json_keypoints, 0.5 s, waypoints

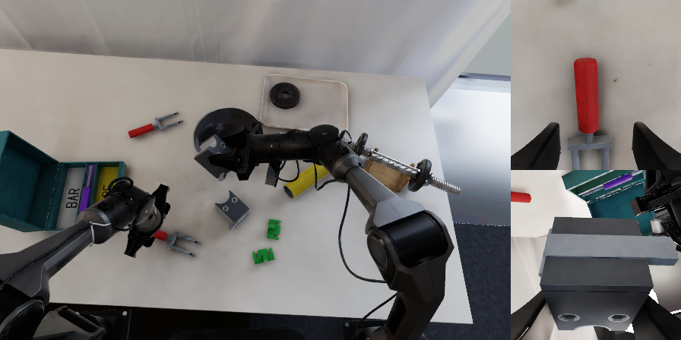R 363 59 211, 5 94 -33, -93 16 33, 52. L 231 209 67, 6 2 -100, 94 -33 5, 51. Camera 17 0 867, 42 -3 -91, 4 -100 5
{"right": {"points": [357.5, -54.1, 249.9, 396.9, 53.2, 198.5, 329.9, 65.0, 222.7]}, "left": {"points": [223.8, 205.9, 187.2, 265.0, 197.1, 69.3, 197.6, 220.4, 65.6]}}

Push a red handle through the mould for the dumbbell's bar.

{"right": {"points": [357.5, -54.1, 249.8, 377.9, 56.5, 205.1, 348.8, 61.6, 215.6]}, "left": {"points": [222.8, 198.4, 183.6, 257.0, 190.9, 63.4, 188.6, 211.8, 63.9]}}
